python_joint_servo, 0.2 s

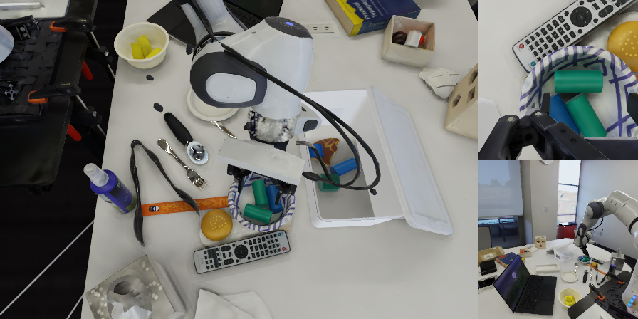R joints -7 61 -20 -91 -14 151 -70, 593 -333 78, -11 -40 -91, -91 41 -7, 78. Camera 537 -553 689, 3 45 -89, 100 -6 0
arm.servo_j([-0.117, 1.057, -0.341, -1.595, -0.249, 2.632, -1.225])
arm.gripper.move(0.078)

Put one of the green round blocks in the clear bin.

arm.servo_j([-0.152, 1.104, -0.314, -1.515, -0.239, 2.577, -1.268])
